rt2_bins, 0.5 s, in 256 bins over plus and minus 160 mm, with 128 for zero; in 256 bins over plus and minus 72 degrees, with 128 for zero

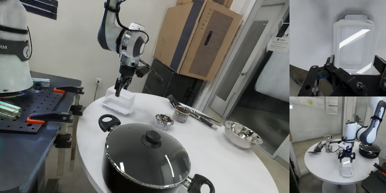R 390 217 85, 0 4 -100, -51 -86 -3, 79. Camera 270 -510 397, 30 88 -36, 94 -21 28

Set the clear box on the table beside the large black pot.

0 129 126 130 128 128 128 132
